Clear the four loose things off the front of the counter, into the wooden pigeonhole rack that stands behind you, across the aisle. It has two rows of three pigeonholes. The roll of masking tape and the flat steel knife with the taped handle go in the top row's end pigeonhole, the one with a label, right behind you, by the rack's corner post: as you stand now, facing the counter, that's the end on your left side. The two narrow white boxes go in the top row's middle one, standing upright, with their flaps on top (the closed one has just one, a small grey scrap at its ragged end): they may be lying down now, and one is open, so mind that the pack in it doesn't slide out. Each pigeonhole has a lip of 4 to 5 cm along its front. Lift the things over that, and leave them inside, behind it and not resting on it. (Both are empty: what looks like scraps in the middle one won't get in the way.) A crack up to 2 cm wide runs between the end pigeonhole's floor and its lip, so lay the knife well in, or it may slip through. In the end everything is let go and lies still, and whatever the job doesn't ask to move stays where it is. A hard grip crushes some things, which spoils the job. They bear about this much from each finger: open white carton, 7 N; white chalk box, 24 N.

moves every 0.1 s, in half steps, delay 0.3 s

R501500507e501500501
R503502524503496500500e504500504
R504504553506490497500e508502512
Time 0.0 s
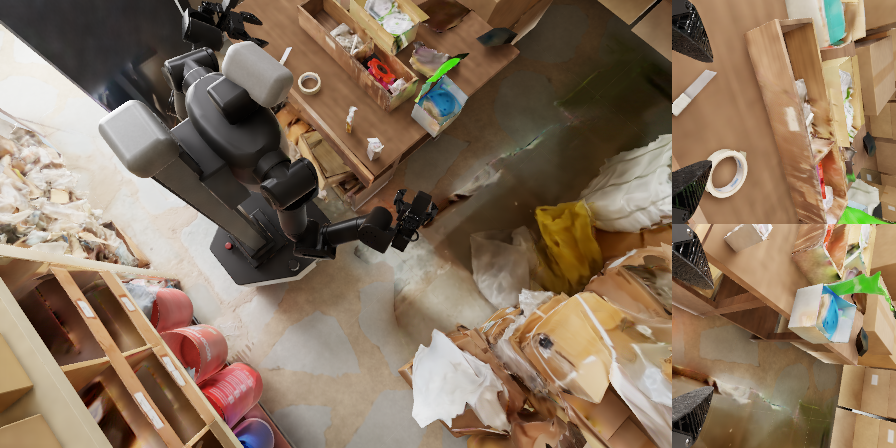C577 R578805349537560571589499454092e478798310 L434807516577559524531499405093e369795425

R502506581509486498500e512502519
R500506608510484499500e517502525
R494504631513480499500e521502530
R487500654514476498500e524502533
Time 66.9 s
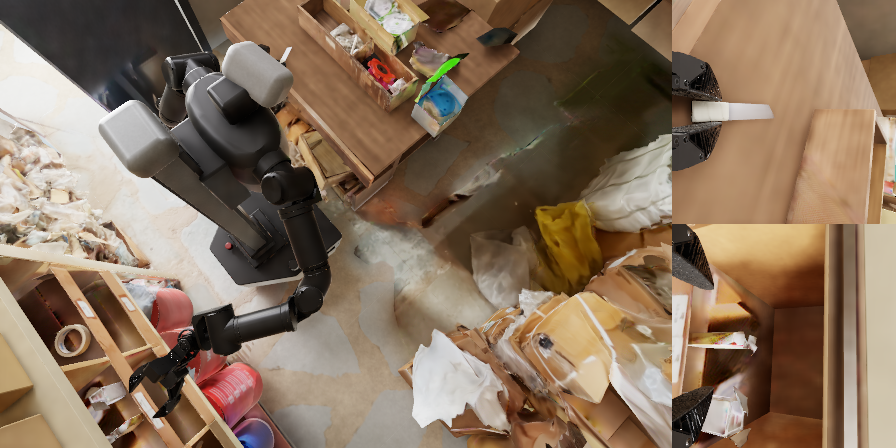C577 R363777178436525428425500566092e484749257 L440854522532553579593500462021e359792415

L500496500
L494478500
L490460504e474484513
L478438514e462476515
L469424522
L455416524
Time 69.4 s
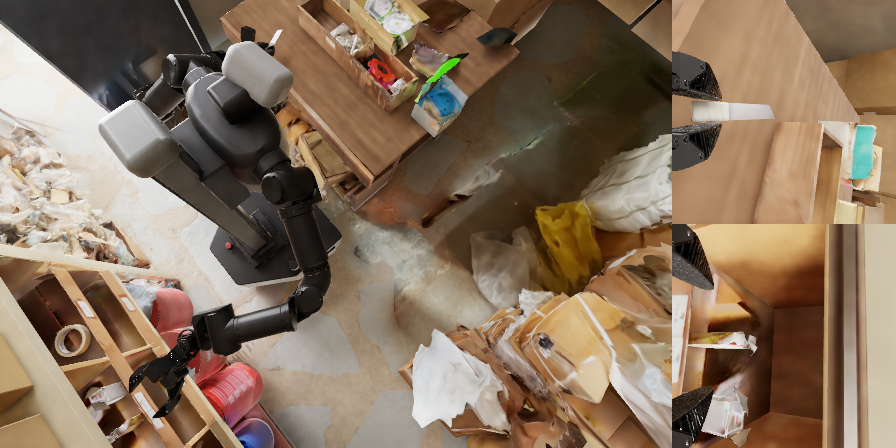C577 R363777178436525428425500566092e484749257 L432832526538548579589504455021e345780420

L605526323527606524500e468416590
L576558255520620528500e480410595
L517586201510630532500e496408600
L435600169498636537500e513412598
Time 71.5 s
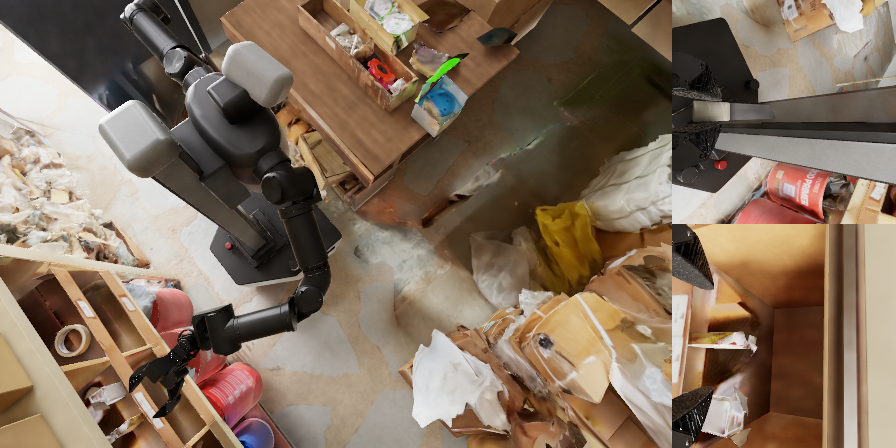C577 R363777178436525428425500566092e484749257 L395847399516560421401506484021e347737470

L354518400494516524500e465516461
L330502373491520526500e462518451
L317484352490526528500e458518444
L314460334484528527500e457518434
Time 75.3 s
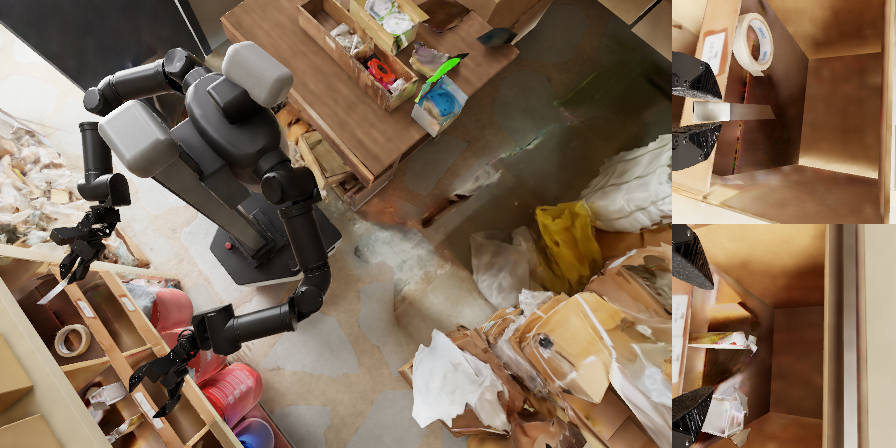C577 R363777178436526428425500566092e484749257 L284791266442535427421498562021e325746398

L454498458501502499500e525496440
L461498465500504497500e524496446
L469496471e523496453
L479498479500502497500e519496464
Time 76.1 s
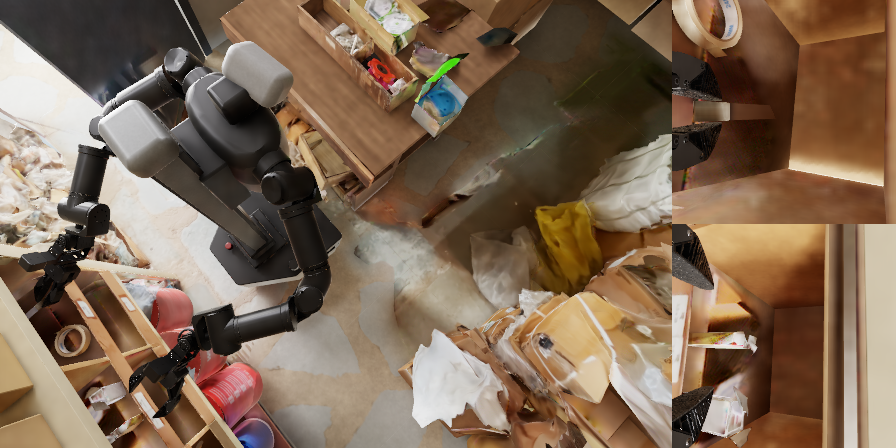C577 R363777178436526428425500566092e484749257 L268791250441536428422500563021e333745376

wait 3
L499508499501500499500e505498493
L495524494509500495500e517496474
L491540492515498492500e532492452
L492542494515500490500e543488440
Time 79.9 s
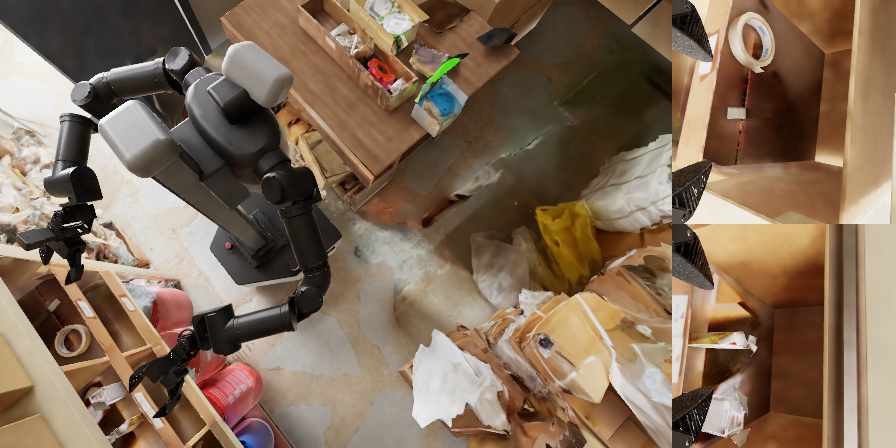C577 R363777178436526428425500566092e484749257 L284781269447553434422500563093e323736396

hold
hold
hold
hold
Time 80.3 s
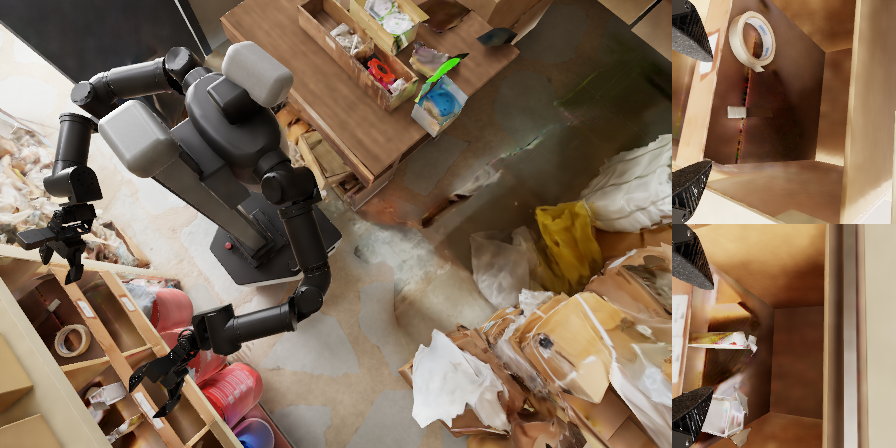C577 R363777178436526428425500566092e484749257 L284781270446553434423500563093e323736396

hold
hold
hold
hold
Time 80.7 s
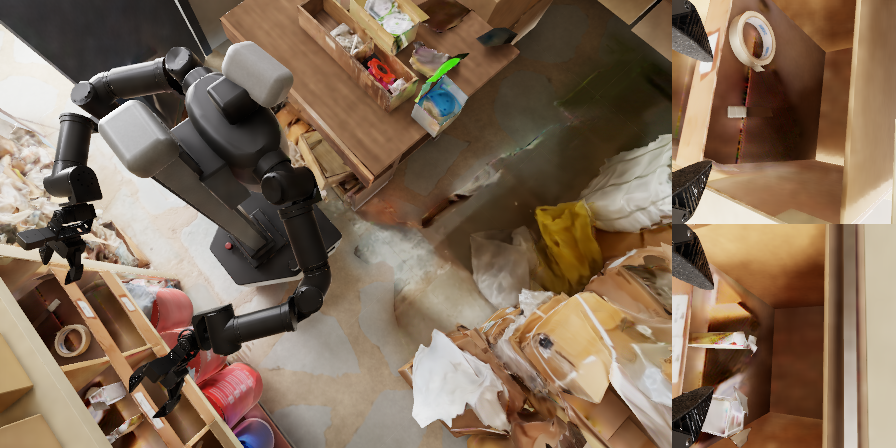C577 R363777178436526428425500566092e484749257 L284781270446553435423500563093e323736396

hold
hold
hold
hold
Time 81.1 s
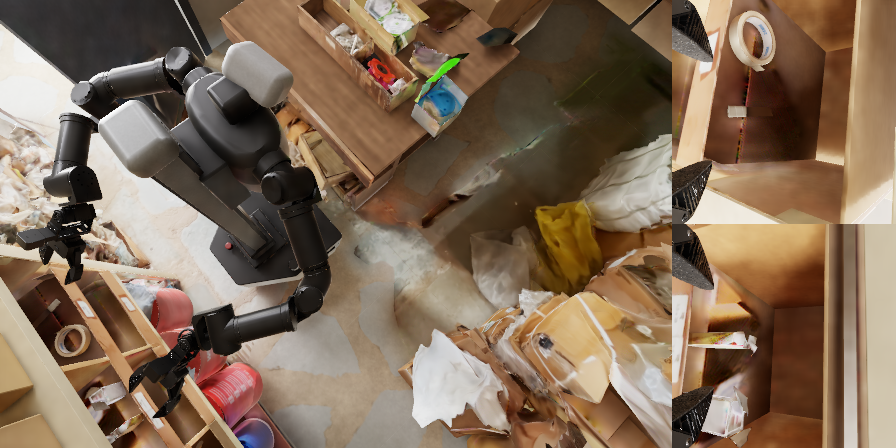C577 R363777178436526428425500566092e484749257 L284781270446553435423500563093e323736396

done
